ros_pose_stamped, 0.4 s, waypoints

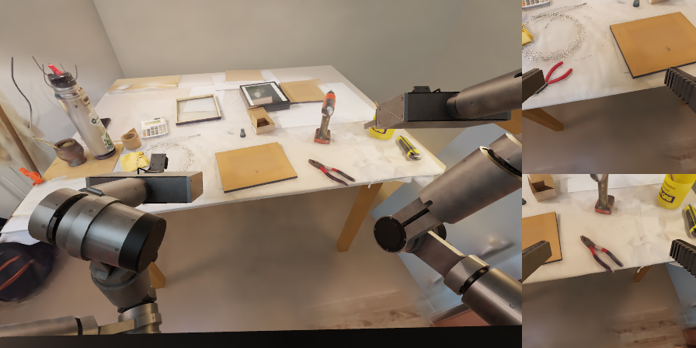R 580 -290 300, 76 0 -65, 0 -100 0, 92. L 519 191 211, 80 0 -61, -1 -100 -1, 92. Base. Head 0 45. Camera 144 4 573, 72 -1 -69, -2 -100 -1
right_pose: {position: {x: 0.5797, y: -0.2904, z: 0.3002}, orientation: {x: -0.908, y: 0.001, z: -0.418, w: 0.001}}
right_gripper: {position: 0.0920}
left_pose: {position: {x: 0.5192, y: 0.1907, z: 0.2113}, orientation: {x: -0.896, y: 0.005, z: -0.444, w: 0.002}}
left_gripper: {position: 0.0920}
base: {forward: 0.0000, left: 0.0000, turn_left: 0.000}
head: {pan: 0.000, tilt: 0.785}

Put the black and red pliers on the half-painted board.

right_pose: {position: {x: 0.5797, y: -0.2904, z: 0.3002}, orientation: {x: -0.908, y: 0.001, z: -0.419, w: 0.001}}
left_pose: {position: {x: 0.5192, y: 0.1907, z: 0.2113}, orientation: {x: -0.896, y: 0.005, z: -0.443, w: 0.003}}
base: {forward: 0.0183, left: -0.0090, turn_left: -0.008}
head: {pan: 0.000, tilt: 0.784}
